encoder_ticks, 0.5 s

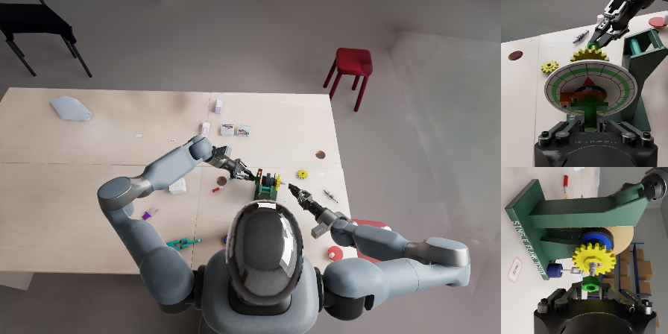R joints -11 18 -71 107 -27 -8 33, 471 -153 117, 76 62 -18, 15 10 98, 23. L joints -16 -48 61 -80 -38 7 55, 513 17 117, -3 -70 -71, -98 17 -12, 18. Camera -116 27 1247, 52 0 -85, 2 -100 1
1921,2256,1245,3270,1736,1958,2426,23,1869,1502,2741,1143,1612,2126,2678,18

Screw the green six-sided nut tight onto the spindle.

1886,2282,1276,3275,1829,1948,2444,0,1869,1502,2741,1143,1612,2126,2678,0
